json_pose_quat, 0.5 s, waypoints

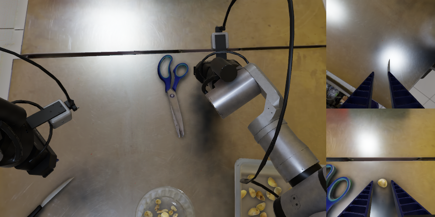R 648 -170 17, 71 5 -71, 7 -100 0, 39. L 350 217 142, 17 -20 -96, -77 -64 0, 31. Camera 145 -7 864, 40 -2 -92, -1 -100 2
{"right": {"position": [0.648, -0.170, 0.017], "rotation": [0.016, -0.923, -0.033, -0.383], "gripper": 0.039}, "left": {"position": [0.350, 0.217, 0.142], "rotation": [0.055, 0.898, -0.419, 0.121], "gripper": 0.031}}

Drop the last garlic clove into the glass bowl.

{"right": {"position": [0.648, -0.171, 0.013], "rotation": [0.018, -0.923, -0.032, -0.384], "gripper": 0.022}, "left": {"rotation": [0.054, 0.899, -0.418, 0.121]}}
